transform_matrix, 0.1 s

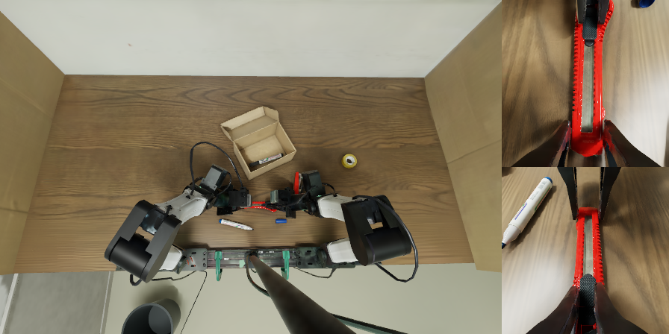R 185 -66 25, 1 85 -53, 100 -1 -1, 12. L 189 38 15, -4 -64 -77, -100 3 3, 23. Camera 38 33 903, 32 -4 -95, -1 -100 3
right matrix: 0.019 1.000 0.006 0.185 0.530 -0.015 0.848 -0.066 0.848 -0.013 -0.530 0.025; gripper: 0.012
left matrix: -0.007 -0.999 -0.040 0.189 -0.767 0.032 -0.641 0.038 0.641 0.026 -0.767 0.015; gripper: 0.023

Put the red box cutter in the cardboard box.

right matrix: 0.010 1.000 0.013 0.186 0.532 -0.016 0.846 -0.066 0.846 -0.001 -0.533 0.024; gripper: 0.053
left matrix: -0.008 -0.999 -0.037 0.189 -0.770 0.029 -0.637 0.039 0.638 0.023 -0.770 0.016; gripper: 0.000
